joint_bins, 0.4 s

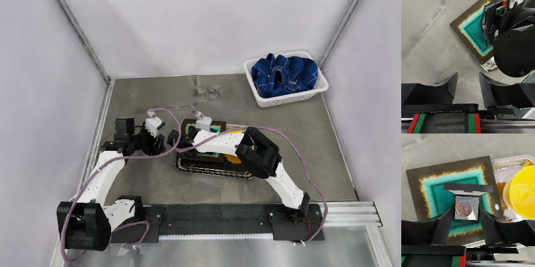R joints 62 129 97 -51 49 77, 307 34 36, 70 -29 -65, -34 -94 5, 68. L joints -4 61 39 -28 30 29, 264 220 120, 52 -54 -66, -70 -71 2, 57. Camera -167 7 938, 50 4 -86, -1 -100 -5

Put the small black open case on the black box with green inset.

128 128 129 128 128 127 172 128 128 128 128 128 128 167
